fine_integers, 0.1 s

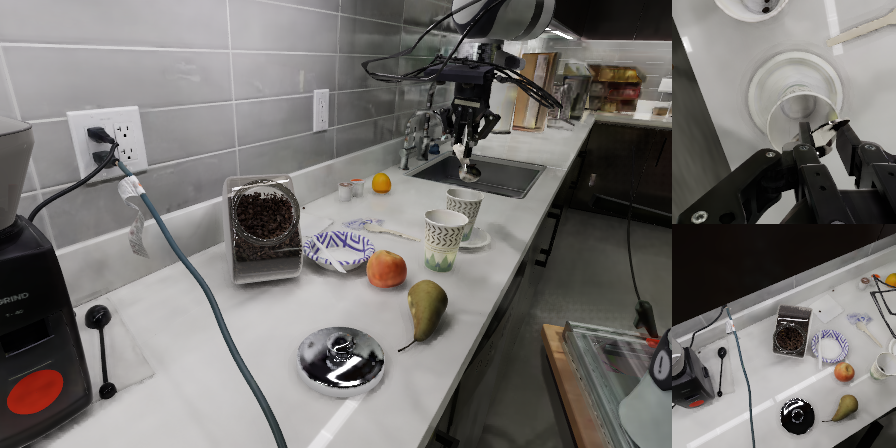R 320 -425 222, 1 2 -100, 84 -54 0, 24. Camera 363 493 413, 23 -89 -40, -96 -27 3
31967,-42457,22156,-27442,-15068,-250,2389

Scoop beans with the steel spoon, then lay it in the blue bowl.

31954,-42455,22080,-27440,-15071,-342,32
